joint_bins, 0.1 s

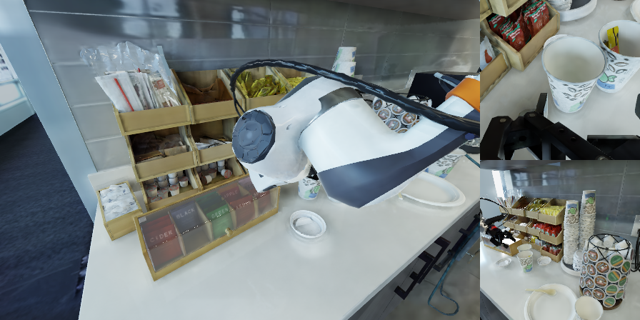R joints 20 24 3 -113 -57 106 -43, 566 28 133, 11 -81 -57, -99 -14 1, 88. Camera 378 476 418, 63 -62 -47, -71 -71 -2

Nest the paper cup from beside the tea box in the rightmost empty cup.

128 129 127 129 128 128 129 255
